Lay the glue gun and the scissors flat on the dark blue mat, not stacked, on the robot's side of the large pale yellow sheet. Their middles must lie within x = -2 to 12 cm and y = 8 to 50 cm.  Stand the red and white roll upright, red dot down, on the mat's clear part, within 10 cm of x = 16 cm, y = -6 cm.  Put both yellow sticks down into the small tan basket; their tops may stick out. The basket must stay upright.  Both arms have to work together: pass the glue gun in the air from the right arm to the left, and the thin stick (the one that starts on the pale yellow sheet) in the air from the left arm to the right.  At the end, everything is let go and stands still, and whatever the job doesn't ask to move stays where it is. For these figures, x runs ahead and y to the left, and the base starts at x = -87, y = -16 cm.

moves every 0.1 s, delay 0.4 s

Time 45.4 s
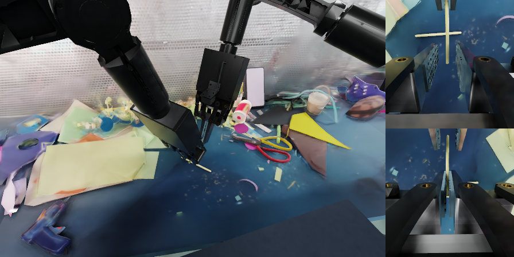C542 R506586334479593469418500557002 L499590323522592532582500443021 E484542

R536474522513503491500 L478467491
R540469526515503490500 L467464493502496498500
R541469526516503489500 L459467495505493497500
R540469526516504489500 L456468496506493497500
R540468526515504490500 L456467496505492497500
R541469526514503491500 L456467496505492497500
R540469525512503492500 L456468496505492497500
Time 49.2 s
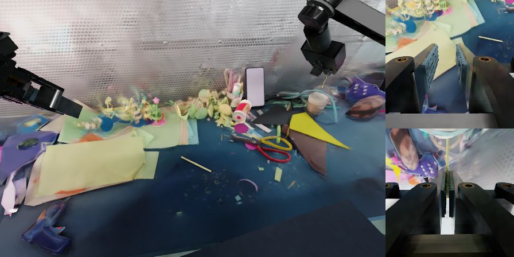C542 R621572406565556550439500579002 L446547315518582555595500469021 E484542

R499508502
R501508500
R501510501
R501512501
R502513501
R502513501
R502512501
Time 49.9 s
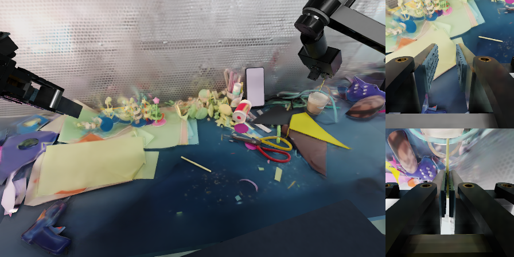C542 R621576407565556551439500579002 L446547315518582555595500469021 E484542

R501512501
R501513501
R502513501
R502512501
R501512501
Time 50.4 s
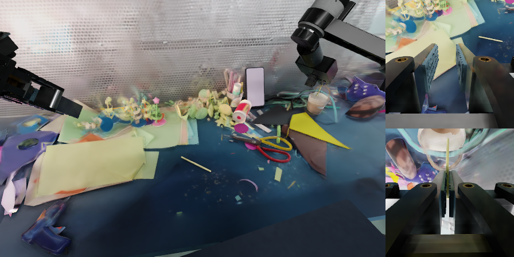C542 R621583407565556551439500579002 L446547315518582555595500469021 E484542

R501513501
R502512501
R502512500
R501507500500500501519
R500502500500500501519
